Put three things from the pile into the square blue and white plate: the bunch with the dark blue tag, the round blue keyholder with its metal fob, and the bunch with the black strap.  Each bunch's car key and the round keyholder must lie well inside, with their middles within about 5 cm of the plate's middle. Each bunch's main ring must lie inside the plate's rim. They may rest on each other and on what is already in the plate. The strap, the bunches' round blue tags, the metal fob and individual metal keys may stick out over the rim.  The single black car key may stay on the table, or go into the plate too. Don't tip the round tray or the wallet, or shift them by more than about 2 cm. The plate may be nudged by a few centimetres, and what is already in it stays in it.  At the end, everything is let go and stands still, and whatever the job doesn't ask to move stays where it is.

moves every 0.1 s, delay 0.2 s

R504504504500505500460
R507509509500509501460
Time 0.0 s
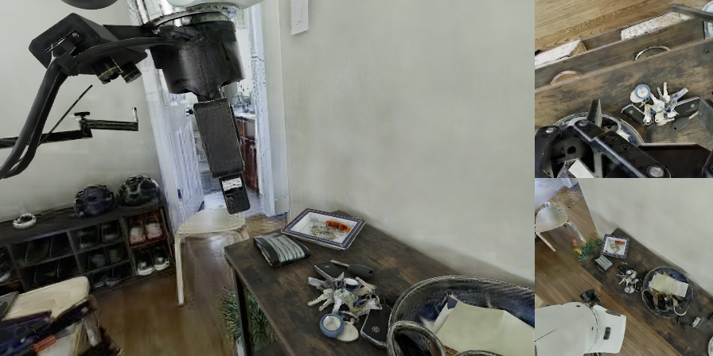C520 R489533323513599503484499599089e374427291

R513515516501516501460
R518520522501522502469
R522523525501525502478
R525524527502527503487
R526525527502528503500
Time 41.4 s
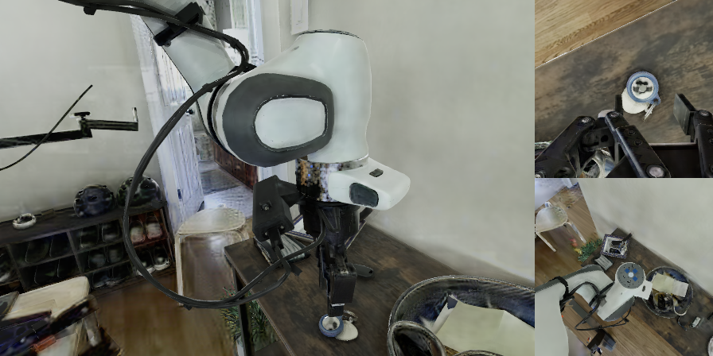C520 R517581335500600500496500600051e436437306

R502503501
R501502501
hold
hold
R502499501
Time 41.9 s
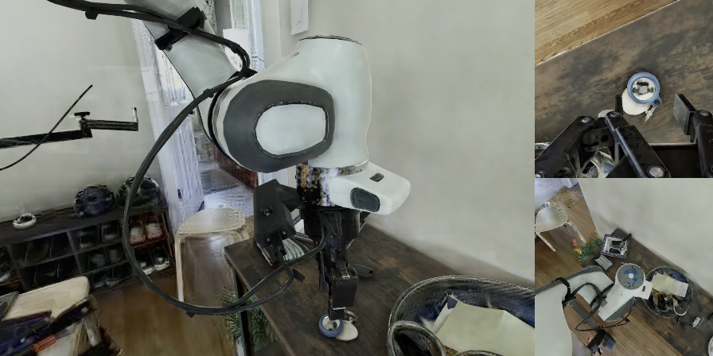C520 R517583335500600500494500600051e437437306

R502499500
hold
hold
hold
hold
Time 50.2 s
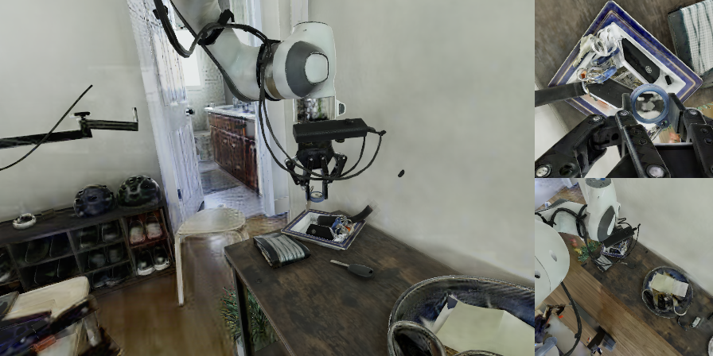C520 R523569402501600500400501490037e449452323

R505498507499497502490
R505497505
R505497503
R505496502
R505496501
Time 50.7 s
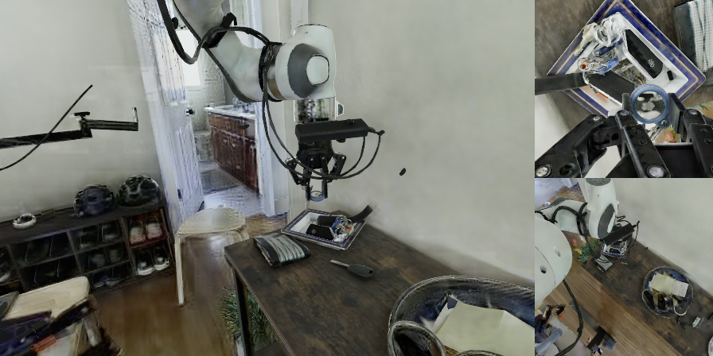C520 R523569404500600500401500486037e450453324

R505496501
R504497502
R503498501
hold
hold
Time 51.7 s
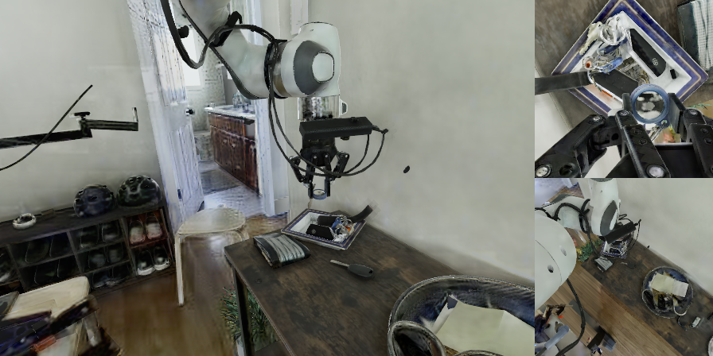C520 R525568405499600499401499486036e452455324

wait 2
R500504500
R501508501
R502517502
R504525504
R505529506
R507529507
R508522507
R508518507501502497490
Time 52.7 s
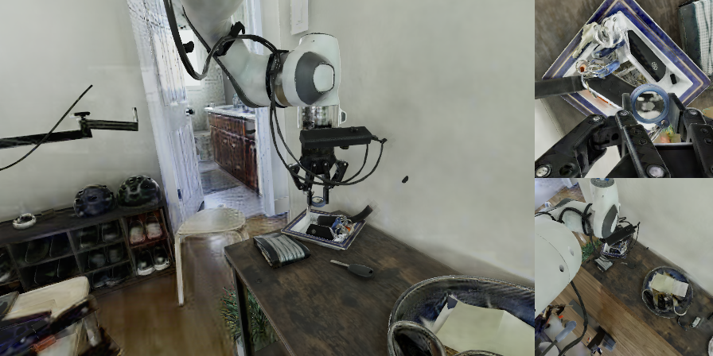C520 R524575405498600499401497485036e454458324

R508514506501502497490
R507513505501502497490
R506512505501502497490
R506510505501502498490
R505510504501502498490
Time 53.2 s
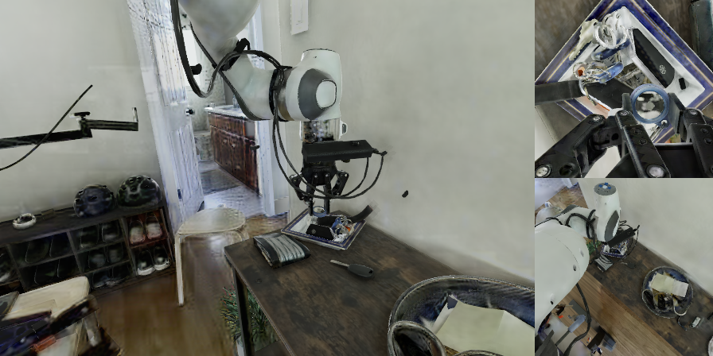C520 R525580405498600499401498484036e456461325

R505510504500502498490
R506511504500502497490
R506509505500502497490
R506507505501502497490
R505505505501502497490
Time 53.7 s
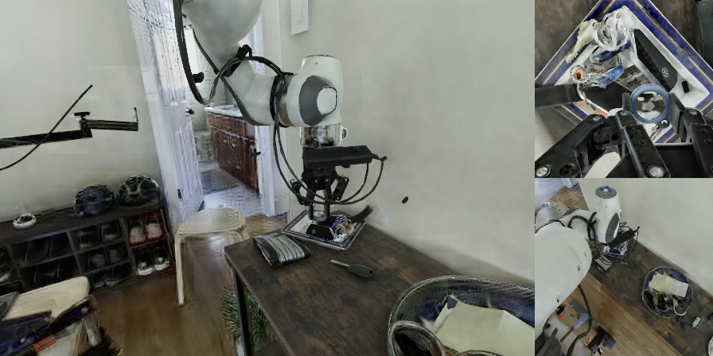C520 R525583405498600499401497484036e457462326

R505504504500503498490
R505504503500503498490
R505503503500503498490
R504503503
R502502503
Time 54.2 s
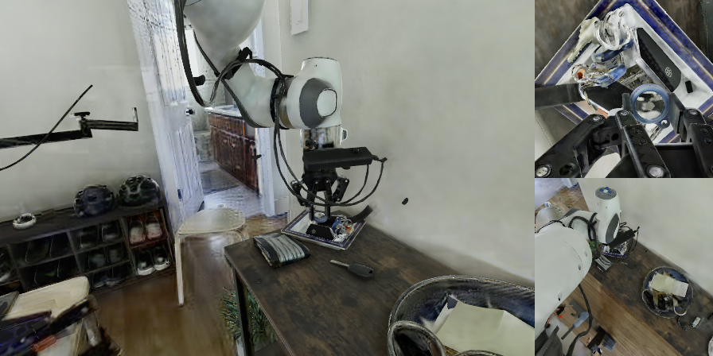C520 R525584406499600499401499485036e457463326

R501501501
hold
hold
hold
hold
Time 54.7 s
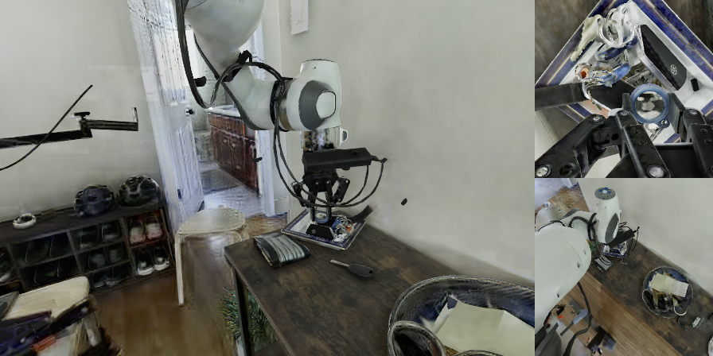C520 R526584406500600499401500487036e457463327

hold
hold
R499500500500500500514
R499500500500500500513
R499500500500500500513
R499500500500500500507
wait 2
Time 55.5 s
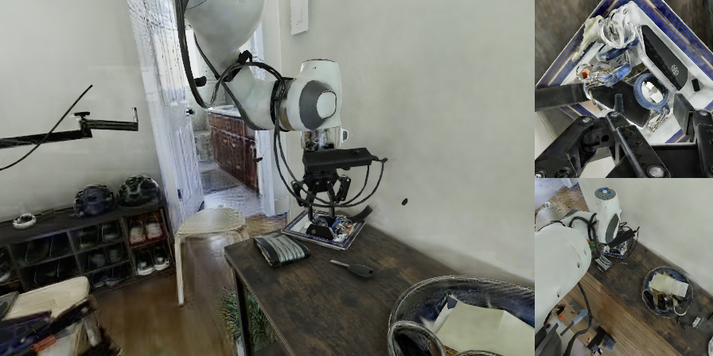C520 R526584406500600500401500487050e457463327

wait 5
R499495500
R499490500
R499477500
R499464500
R497449505500500501538
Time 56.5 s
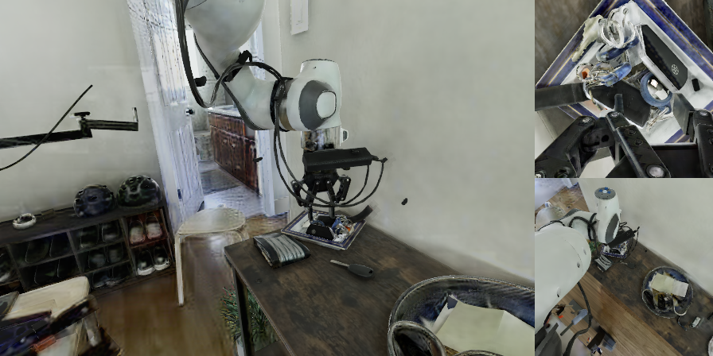C520 R526584407500600500401500487050e456462327

R494439508500500502538
R493440511499499502535
R492445513499499502527
R492460510499499503518
R492472508499499503510
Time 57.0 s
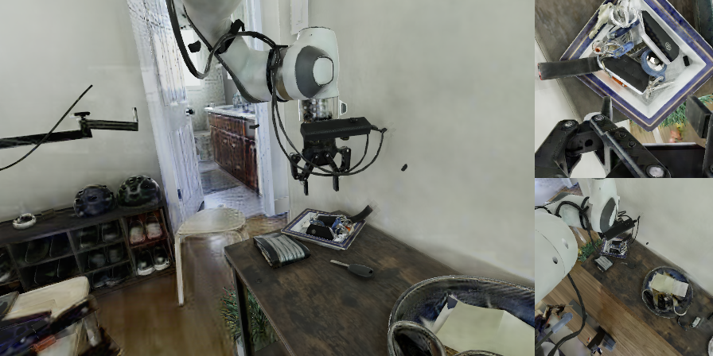C520 R527565411502600500401502487079e452457327

R494484504499499503500
R495492500500500503500
R496495498500500503500
R496496497500500503500
R496496497500500503500
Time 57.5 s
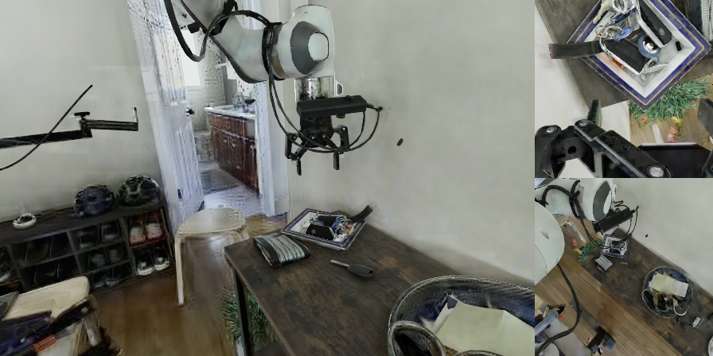C520 R526559414503600500401503486088e450455328

R496496497500500503500
R497496497
R498496498
R499497498
R499498499
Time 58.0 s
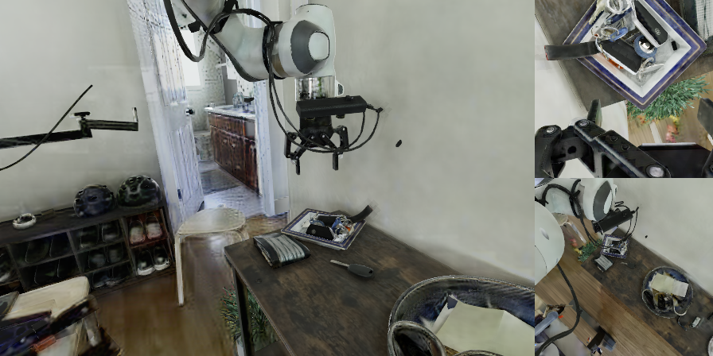C520 R525559413500600500401500488088e450455327

hold
hold
hold
hold
hold
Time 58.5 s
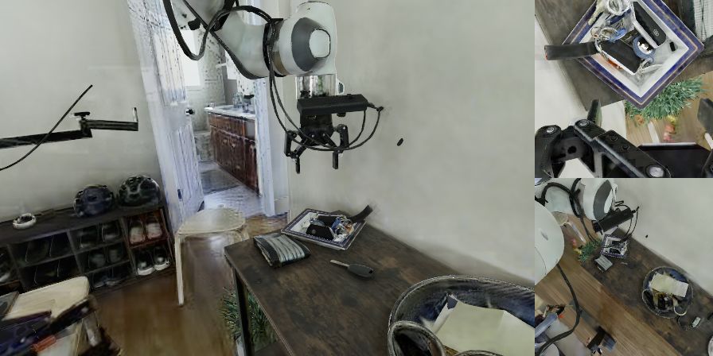C520 R525558413500600500401500486088e450455327

hold
hold
hold
hold
hold
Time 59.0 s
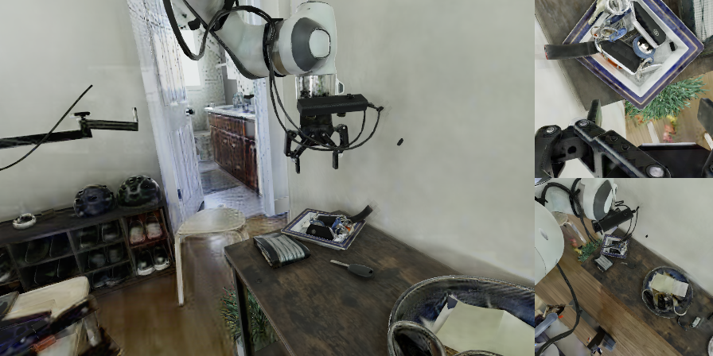C520 R525558413500600500401500486088e450455327

hold
hold
hold
hold
hold
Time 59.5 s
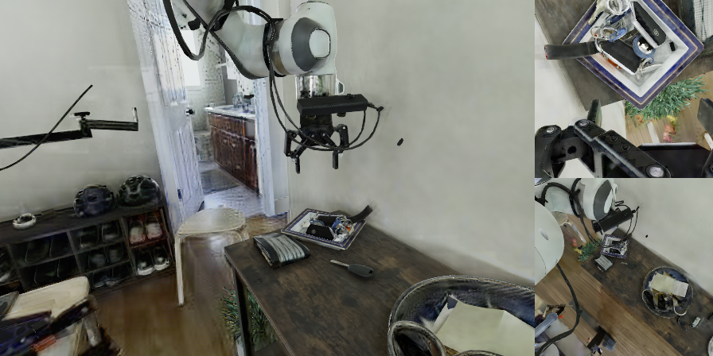C520 R525558413500600500401500486088e450455327

done
